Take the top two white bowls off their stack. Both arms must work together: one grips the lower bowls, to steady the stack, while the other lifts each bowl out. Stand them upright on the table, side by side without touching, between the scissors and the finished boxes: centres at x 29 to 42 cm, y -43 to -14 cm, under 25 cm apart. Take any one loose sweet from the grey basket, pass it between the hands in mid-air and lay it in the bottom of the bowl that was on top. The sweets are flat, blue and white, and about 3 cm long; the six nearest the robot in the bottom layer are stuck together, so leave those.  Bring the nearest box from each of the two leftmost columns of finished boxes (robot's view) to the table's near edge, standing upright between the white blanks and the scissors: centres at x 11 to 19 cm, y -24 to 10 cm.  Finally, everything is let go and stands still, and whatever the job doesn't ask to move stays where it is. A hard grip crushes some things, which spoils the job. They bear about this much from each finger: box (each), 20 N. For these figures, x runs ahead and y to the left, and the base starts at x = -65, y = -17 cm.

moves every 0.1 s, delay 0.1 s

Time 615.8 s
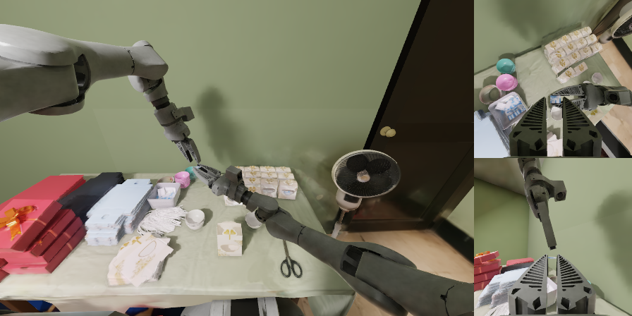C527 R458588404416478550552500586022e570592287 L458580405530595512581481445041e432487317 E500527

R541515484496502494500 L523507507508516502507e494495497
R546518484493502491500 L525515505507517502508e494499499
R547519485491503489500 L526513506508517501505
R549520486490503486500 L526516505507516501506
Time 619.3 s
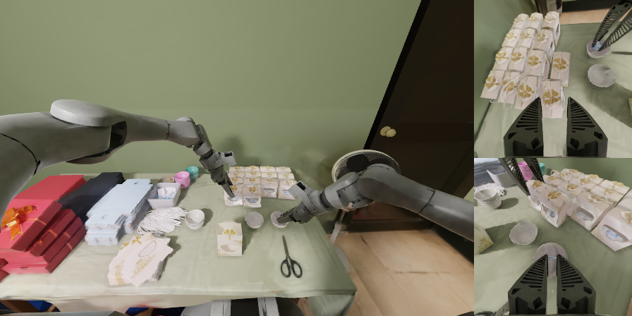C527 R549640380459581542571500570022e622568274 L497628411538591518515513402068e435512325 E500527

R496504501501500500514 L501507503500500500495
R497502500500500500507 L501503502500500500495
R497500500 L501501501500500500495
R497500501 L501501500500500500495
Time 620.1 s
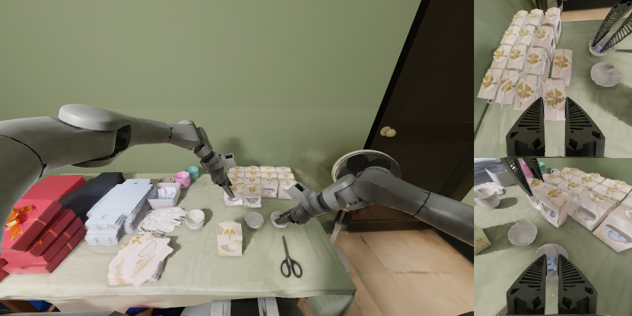C527 R548642381459581542571500570029e621569274 L497630412538591519515514402056e436514325 E500527

hold
L500500500500500500508
hold
hold
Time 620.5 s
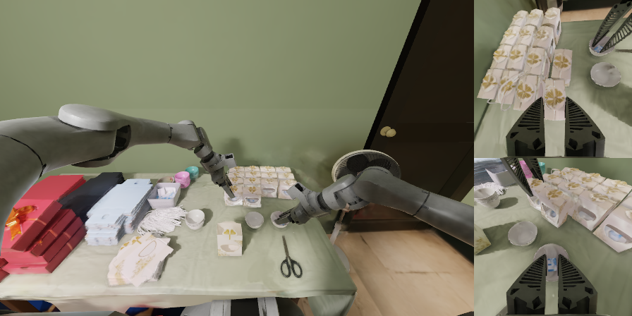C527 R548642381459581542571500570029e621569274 L497631412538591519515514402056e436514325 E500527

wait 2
R501489498 L500492500
R503478497 L500483499
R505466502501497500500 L500468496
R504462503501495499500 L500457494
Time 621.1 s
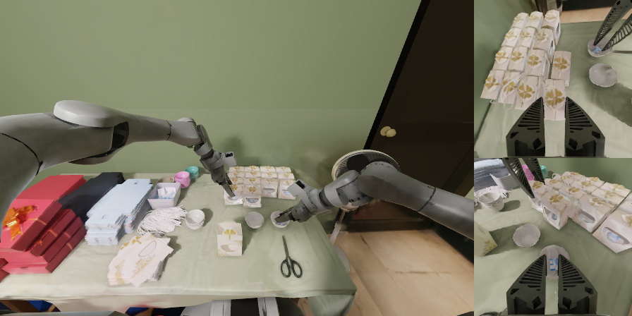C527 R548637379458581541571501571029e622567275 L497627411538591519515514402056e434511324 E500527

R501459509502492499506 L492455483500504499500
R498460513502489499506 L484456474500508499500
R496464517501487499509 L469472462501515500500
R493463520502487498506 L462485454501520499500e447494472
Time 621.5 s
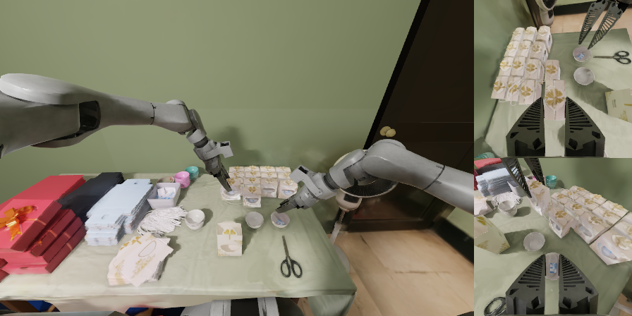C527 R547623380453581534560501580034e623560281 L492612401539591514506513401056e424501319 E500527

R485466526503486497510 L459492449500521499500e448503469
R480471530504484496509 L458496448500521499500
R474476534504482494514 L459497445500521499500
R470480536505482493510 L462496445500521498500
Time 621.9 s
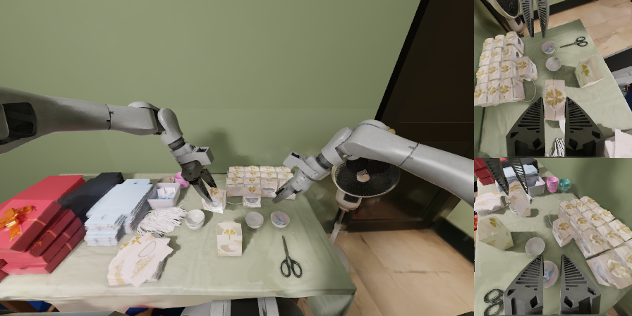C527 R542615388452584525542497591047e617554295 L475611380541591502475513404056e405501307 E500527

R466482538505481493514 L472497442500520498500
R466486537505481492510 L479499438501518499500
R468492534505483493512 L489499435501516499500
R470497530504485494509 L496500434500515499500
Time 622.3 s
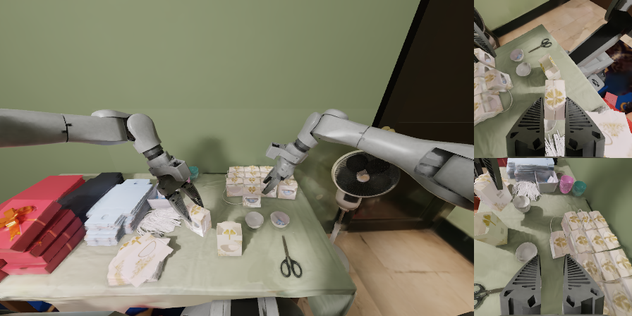C527 R531612401457589517517489598062e603548311 L464611354541591490450513415056e393503294 E500527

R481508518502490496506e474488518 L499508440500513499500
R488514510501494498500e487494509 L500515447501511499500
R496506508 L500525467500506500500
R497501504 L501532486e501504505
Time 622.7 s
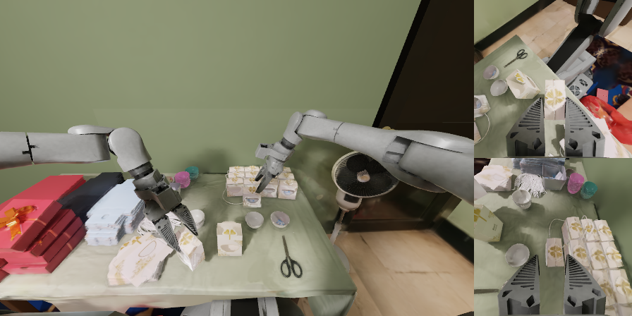C527 R525616407460591513504487599069e593545318 L463616332539591483436514424056e385507283 E500527

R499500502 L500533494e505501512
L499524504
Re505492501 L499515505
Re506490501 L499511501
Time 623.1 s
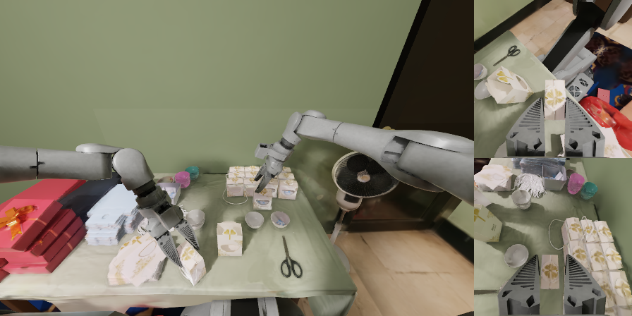C527 R524617407460591513503487599069e593545318 L464628329539591483435513425056e386509285 E500527

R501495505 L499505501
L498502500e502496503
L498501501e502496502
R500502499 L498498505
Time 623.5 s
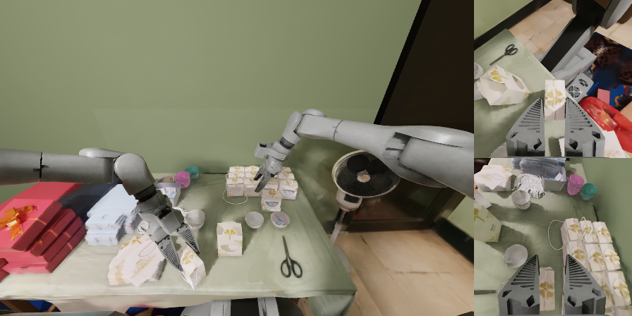C527 R524616408460590514503486599069e593543318 L464631328539590482435513425056e387509286 E500527

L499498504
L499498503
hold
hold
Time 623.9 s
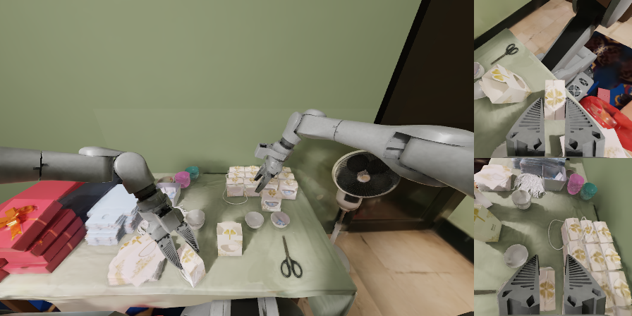C527 R524616407460590514503486599069e594542318 L463630329539591483435513425056e387508287 E500527

hold
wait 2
R506501499 L500501500500500499518
R512501497 L501501500500501499518
R520501495 L501501500500500500510
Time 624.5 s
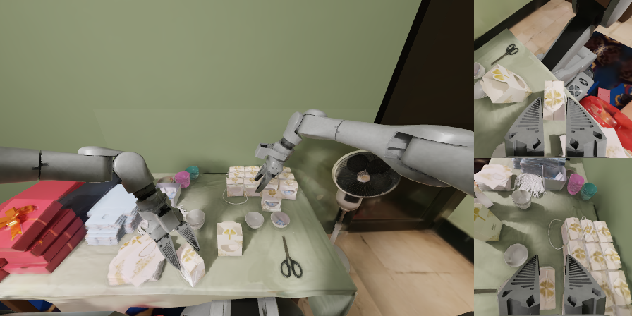C527 R525616407460590514503486599069e595542318 L463630329539590483435514425067e387508286 E500527

R524501493
R529502491 L501487502e503487501
R532503490500501500500e525494486 L501474504e503481498
R531504490e524494487 L495457518
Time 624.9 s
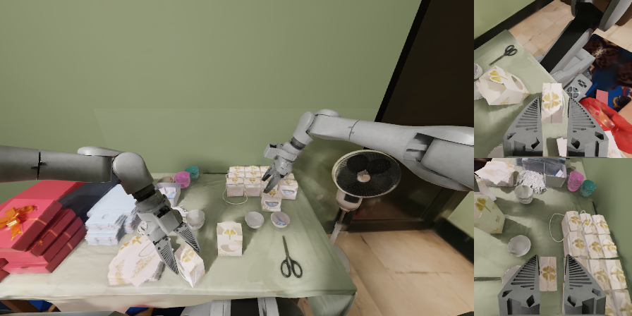C527 R535616404460590514503486599069e602541314 L463628327539590481436512424072e387506286 E500527

R528498496 L489453518
R522498497 L483463520
R518501495 L480474520
R511501497 L487487512e504488503
